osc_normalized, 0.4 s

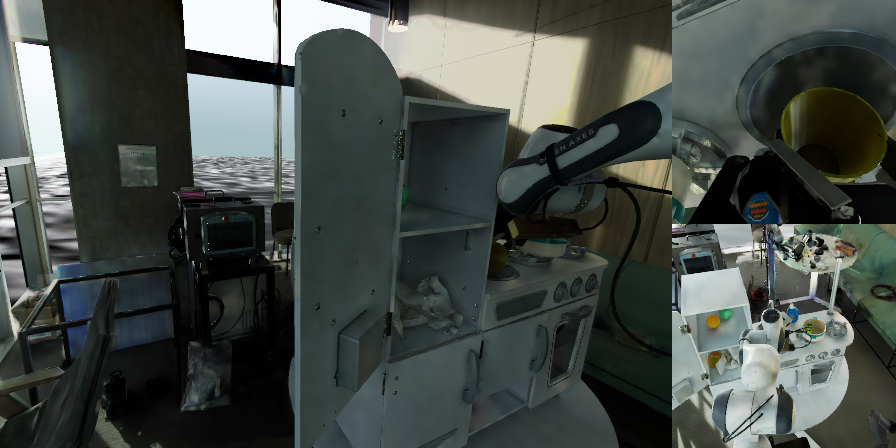R 589 -214 493, 46 -15 -88, 33 94 1, 74. Camera 60 506 743, 86 -45 -22, -46 -89 3

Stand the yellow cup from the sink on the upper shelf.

[-0.014, 0.003, 0.071, 0.000, 0.000, 0.000, 0.23]
